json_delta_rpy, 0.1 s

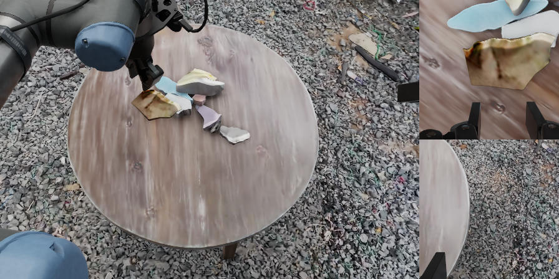R 374 -383 855, 48 1 -88, 0 -100 -1, 88. L 531 110 669, 0 0 -100, -75 -67 0, 38. Camera 15 18 1409, 45 -6 -89, -3 -100 6

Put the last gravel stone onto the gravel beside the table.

{"left": {"position": {"x": -21.2, "y": -38.0, "z": -14.3}, "grip": 0.43}}
